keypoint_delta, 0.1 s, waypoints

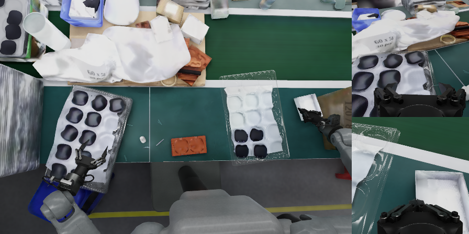R 757 1098 138, -12 83 54, 96 -5 29, 2. L -305 939 -49, 25 61 75, 94 1 -33, 89. Camera 1128, 5 100 8, 100 -5 0

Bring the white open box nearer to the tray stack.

R500475502504498505495499502 L500500500
